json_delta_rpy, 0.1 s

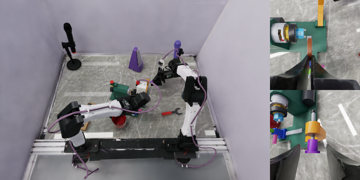R 414 -149 109, 3 93 -36, 83 -22 -51, 54. L 258 -35 156, 79 -21 -58, -27 -96 -1, 8. Camera -165 17 978, 51 -4 -86, -2 -100 3

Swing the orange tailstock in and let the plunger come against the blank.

{"right": {"rotation": {"roll": 0.0, "pitch": 0.2, "yaw": 0.0}, "grip": 0.55}, "left": {"grip": 0.00}}
